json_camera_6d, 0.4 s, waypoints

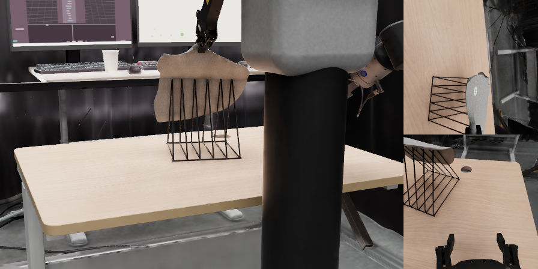R 260 -66 1225, -42 40 81, 86 -10 50, 70. L -3 -195 1213, -24 68 70, -24 -74 63, 9. Camera 320, 0 -98 -20
{"right": {"position": [0.260, -0.066, 1.225], "rotation": [-0.281, -0.909, 0.307, 0.862, -0.098, 0.498], "gripper": 0.070}, "left": {"position": [-0.003, -0.195, 1.213], "rotation": [-0.942, 0.016, -0.336, -0.239, -0.735, 0.634], "gripper": 0.009}}

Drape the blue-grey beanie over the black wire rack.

{"right": {"position": [0.260, -0.066, 1.225], "rotation": [-0.281, -0.909, 0.307, 0.862, -0.098, 0.498], "gripper": 0.070}, "left": {"position": [-0.003, -0.147, 1.203], "rotation": [-0.941, 0.053, -0.334, -0.269, -0.716, 0.644], "gripper": 0.000}}
